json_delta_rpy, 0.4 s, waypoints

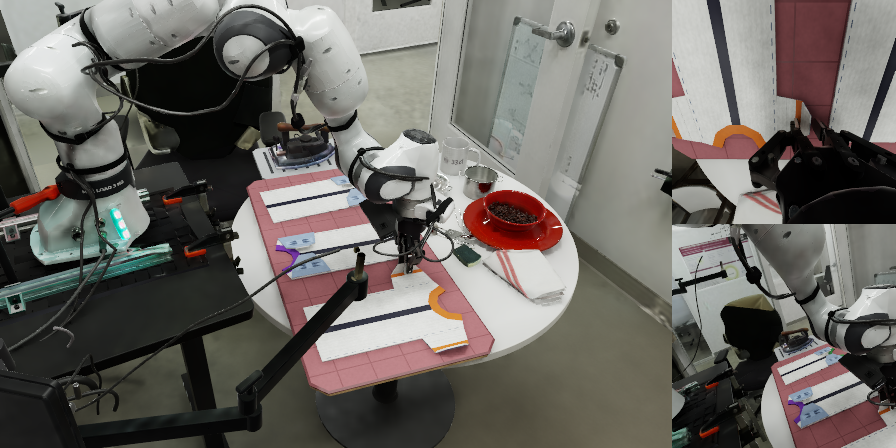R 587 -213 43, 0 0 -100, 19 98 0, 31. Camera -33 -1011 894, 38 71 -59, 88 -47 0

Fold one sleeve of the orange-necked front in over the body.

{"arm": {"position": {"x": -0.4, "y": -2.5, "z": 0.0}, "rotation": {"roll": -0.2, "pitch": 0.0, "yaw": -0.2}, "grip": 0.00}}
